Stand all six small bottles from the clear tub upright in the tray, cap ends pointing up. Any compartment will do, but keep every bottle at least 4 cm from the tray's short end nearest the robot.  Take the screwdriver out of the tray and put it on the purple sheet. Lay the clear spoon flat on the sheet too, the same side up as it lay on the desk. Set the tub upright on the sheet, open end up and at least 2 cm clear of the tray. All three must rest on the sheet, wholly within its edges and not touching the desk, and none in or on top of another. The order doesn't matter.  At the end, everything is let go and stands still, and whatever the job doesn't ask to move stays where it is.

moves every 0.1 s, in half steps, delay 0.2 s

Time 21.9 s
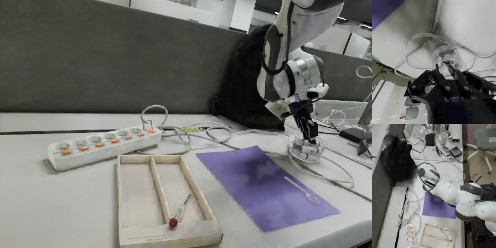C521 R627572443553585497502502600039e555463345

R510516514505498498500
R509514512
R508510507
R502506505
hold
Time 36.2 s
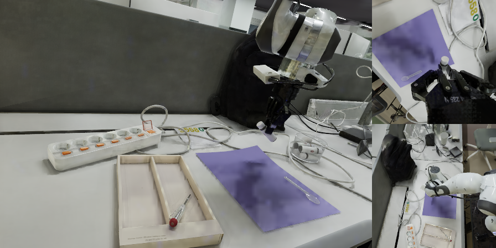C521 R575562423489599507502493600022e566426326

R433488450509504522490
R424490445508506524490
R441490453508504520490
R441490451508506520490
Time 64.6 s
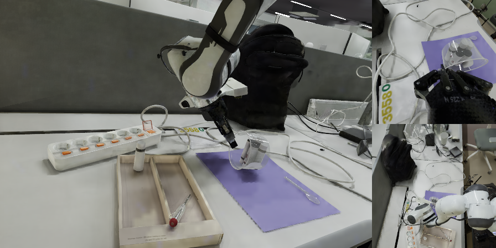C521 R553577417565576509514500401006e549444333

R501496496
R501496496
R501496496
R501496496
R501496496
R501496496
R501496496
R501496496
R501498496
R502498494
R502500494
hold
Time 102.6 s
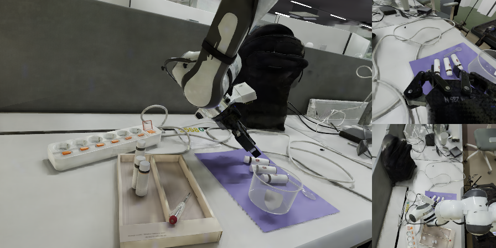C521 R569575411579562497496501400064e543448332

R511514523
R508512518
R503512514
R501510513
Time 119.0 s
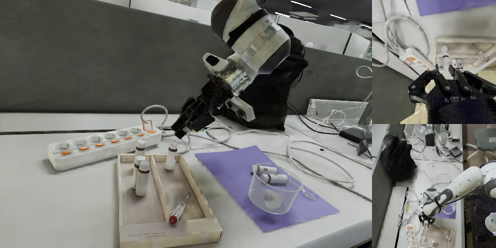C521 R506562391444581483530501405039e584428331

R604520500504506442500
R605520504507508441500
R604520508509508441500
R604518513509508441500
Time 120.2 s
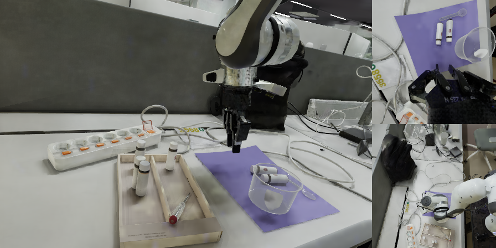C521 R548570396522597496517492402039e565422322

R593530530514508445500
R583526530514506450500
R571522528511504457500
R549514524509504469500
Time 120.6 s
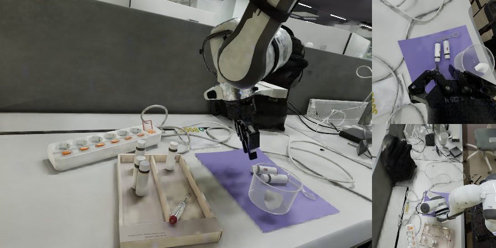C521 R561573398546589500512494401039e559426324

R542510524508502473500
R539506523507502475500
R539504521506502477500
R534506517508502479500
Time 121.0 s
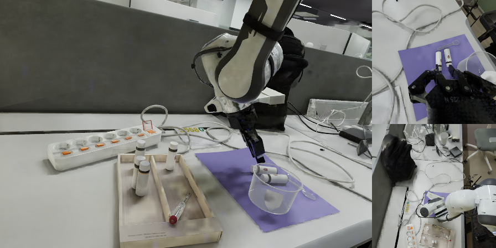C521 R568576399558581503509496401039e553431326

R532506516507502481500
R531504515507500481500
R531504515505500481500
R529502515505500481500
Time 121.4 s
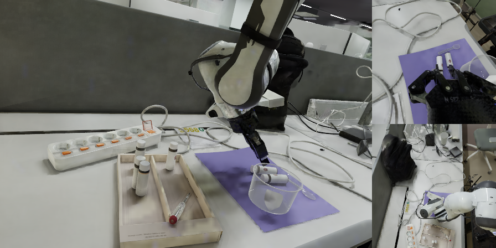C521 R572577400564577504508498400039e551434327

R522502515506500485500
R517500513504500489500
R513498511503500491500
R513496511503500492500
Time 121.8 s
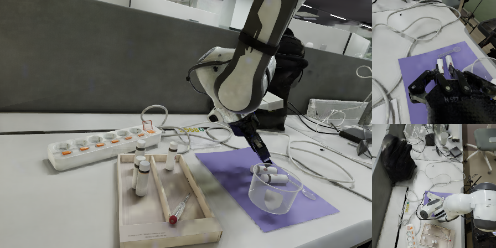C521 R574578401568573505508499400039e549435327

R511496510503500492500
R512496509503500492500
R508498507502500494500
R505500504
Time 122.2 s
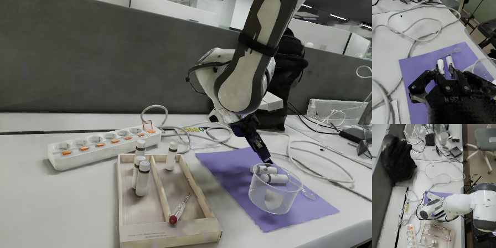C521 R575577402569572505508499400039e549436327

R503502503
hold
hold
hold
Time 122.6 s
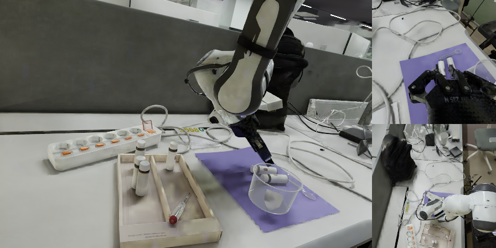C521 R576577402571571506508500400039e548437328

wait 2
R499510497500496500500
R499522497500492500500
R499524497500492500500
R497530497
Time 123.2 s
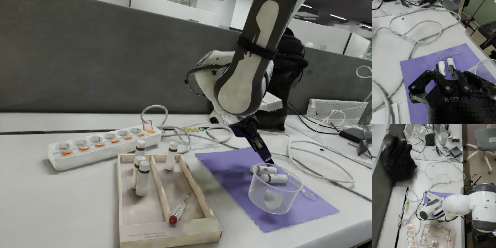C521 R576578403571570506509500400039e548437328

R496532499
R496532500
R497524503
R496524505
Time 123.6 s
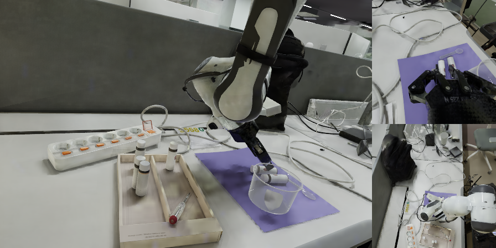C521 R576580402572569507511499401039e547439329

R493524506
R493526506
R493528506
R494522504
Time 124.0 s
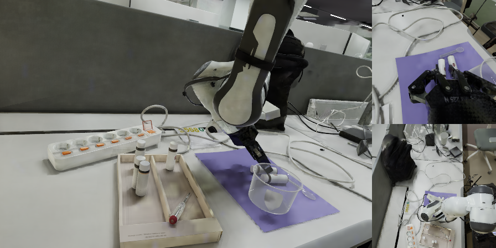C521 R576583402572569507511499401039e546441330

R494518504
R495514502
R495512502
R495512502500500506500
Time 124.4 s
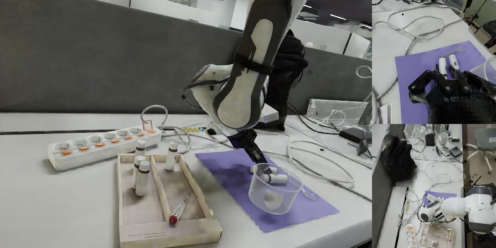C521 R576584402572569508511499401039e546442330

R496512500500500506500
R497510501
R500506500
hold
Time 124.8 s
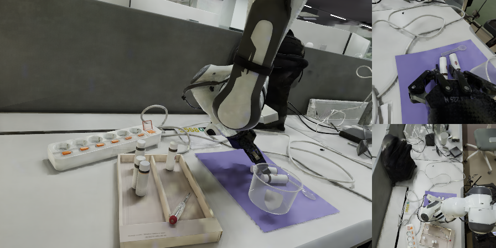C521 R576585402571569508512499401039e546442330

hold
hold
R497500497
R497500497
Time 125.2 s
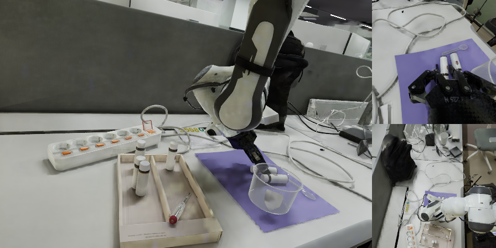C521 R576586403571570508512500401039e546443331

R497500497
R497500497
R497500497
R497500497
R497498497
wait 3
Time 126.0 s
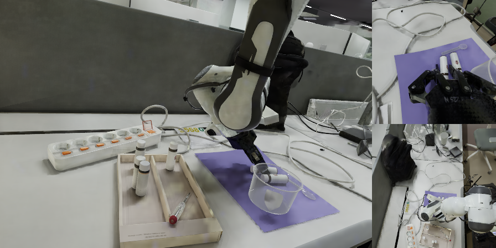C521 R576586402570571508511500401039e546443331

hold
hold
hold
hold
R501498498500500500462
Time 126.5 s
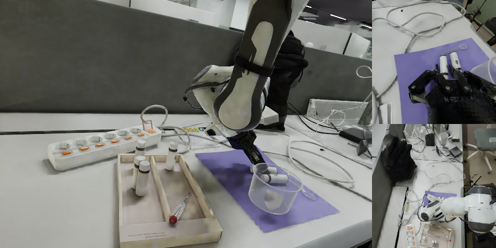C521 R576586402570571508511499401039e546443331

R501498498501500498462
R501498498501500498464
R501498498501500498474
R501498498501500498478
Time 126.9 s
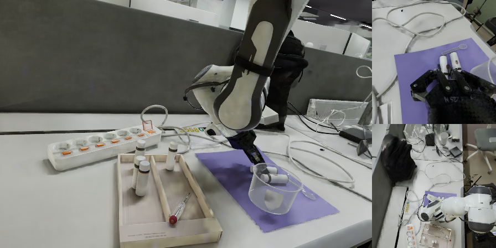C521 R576586402570571508511499401025e546443331

R501498498501500498478
R501498498501500498478
hold
hold
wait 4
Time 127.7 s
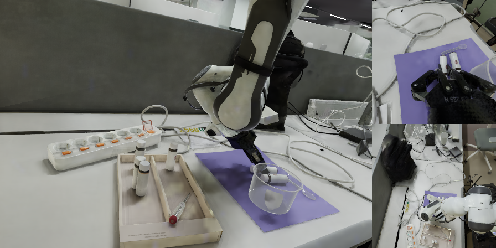C521 R576586402571571508511499401023e546443331

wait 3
R500470504
R499440508
R490422505498498506490
R482414498492496510490
R465434479481492523490
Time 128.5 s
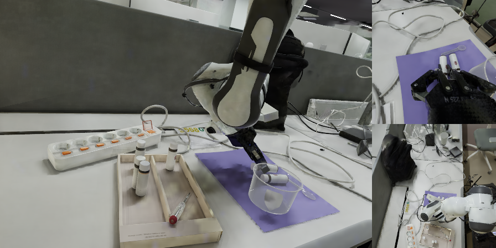C521 R575583403571570508511500401023e547441330

R449456460471490532490
R438476448464488540490
R435486446462486546490
R432488447463486548490
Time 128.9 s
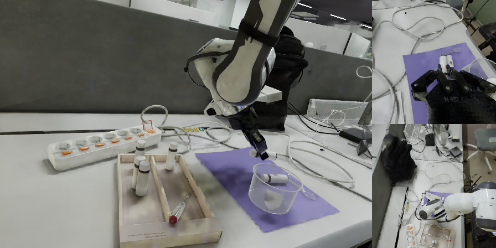C521 R571574402566575506513496401023e550433326

R431490451464484551490
R427490454468482552490
R427490456469482555490
R427490456471482555490
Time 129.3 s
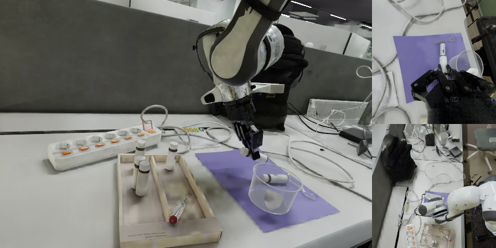C521 R560571393548587492522479405023e559426323

R428490459474482554490
R429490461476482555490
R428490463477482556490
R426490462479482556490
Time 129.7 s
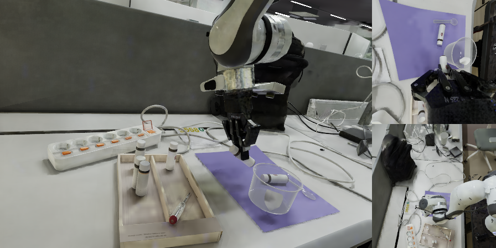C521 R549570385527594480535471411023e565423322

R428488463479482556490
R428486463481482557490
R431484462481482557490
R431484462483484558490
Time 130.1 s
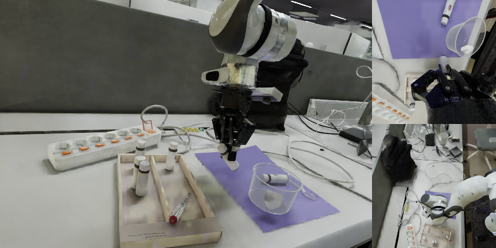C521 R538569378504595469549471418023e570421322

R430484464483484558490
R430486466485486558490
R427488467487486559490
R426492469487488559490
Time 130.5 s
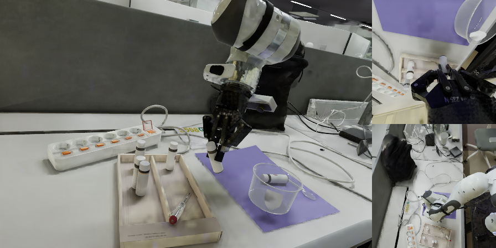C521 R528566370483590459562478425023e575421323

R426494471489488560490
R435510478491492552490
R445524486494494547490
R462542499496498533490
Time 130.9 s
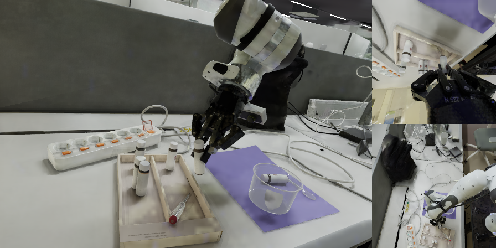C521 R518564363465579450572489431023e579423326

R472550507498500523490
R479550518501502515490
R479540528504504512490
R482536532507504511490
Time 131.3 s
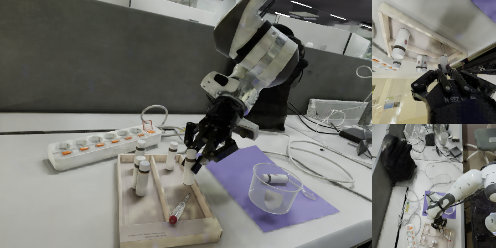C521 R514568357457572446575495434023e581427330

R484532532507504511490
R486528533507504509490
R486528531505504508490
R488528532505504508490e519532528
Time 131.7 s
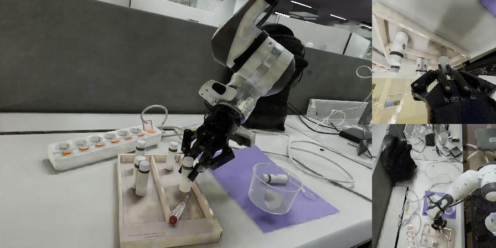C521 R514572357456571445575496434023e581430333

R488526532505504508490e520530527
R491528531506504507490
R493530531506502507490
R495528530506502507490
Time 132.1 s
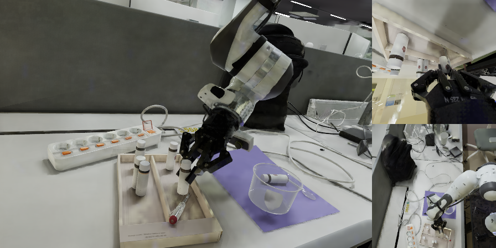C521 R513574357455571445575496434023e582432335

R495522530506502507490
R495518530506502507490
R497516531507500505490
R497514531507500505490
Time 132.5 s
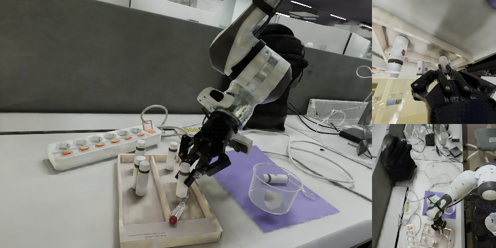C521 R512576357455570445574496433023e582433336

R495514530507500505490
R497512525506502507490
R498510516
R500506506
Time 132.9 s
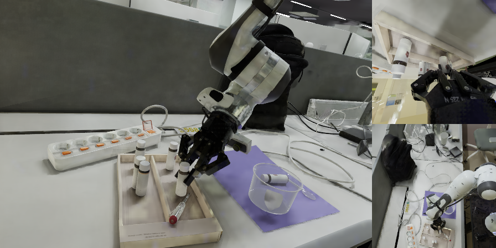C521 R512577360454571447574498433023e583434337

hold
hold
R497496497
R499496497
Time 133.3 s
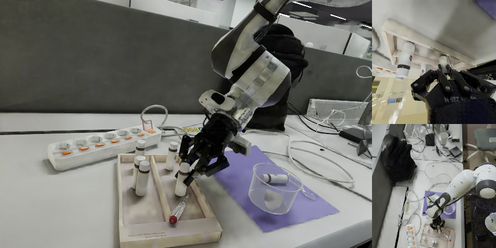C521 R512578361452571448574501432023e584436338

hold
hold
hold
hold
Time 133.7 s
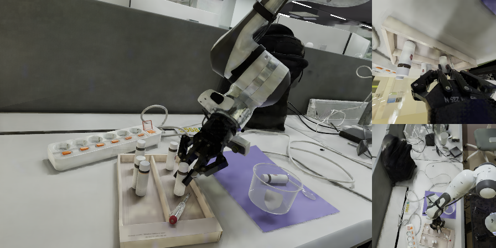C521 R512578361452571448574501433023e584436338

hold
hold
hold
hold
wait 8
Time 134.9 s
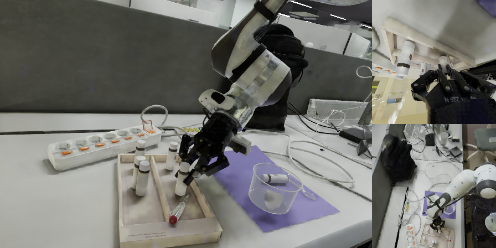C521 R512578361452571448574501433023e584436338

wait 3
R499500502500500500516
R499500502500500500516
R499500502500500500516
R499500502500500500509
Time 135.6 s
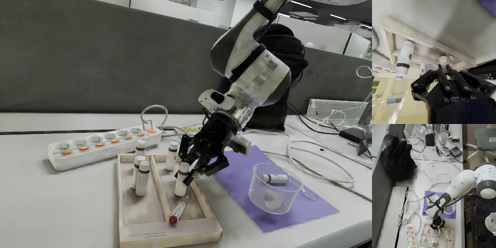C521 R512578361452571448574500433026e584435338

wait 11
R502464505
R505428508
R512398513499500497500
R519378513
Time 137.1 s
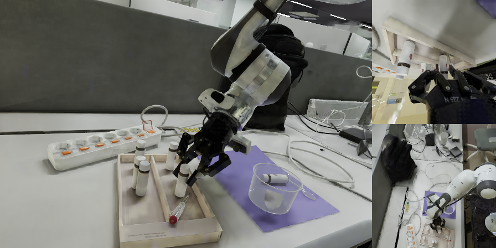C521 R512577362452571448574500433039e584434337

R543406522503508491500
R566442529506514485500
R578474524505516481500
R589498524506516479500
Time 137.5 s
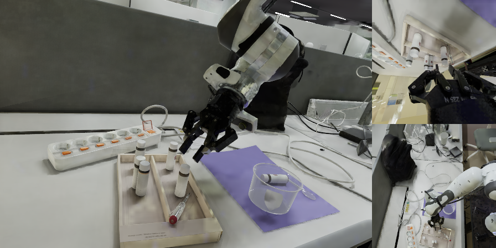C521 R514563367454574451573500431039e583427330

R594510528506518477500
R598518534510518474500
R577516522508514479500
R578512524510514478500
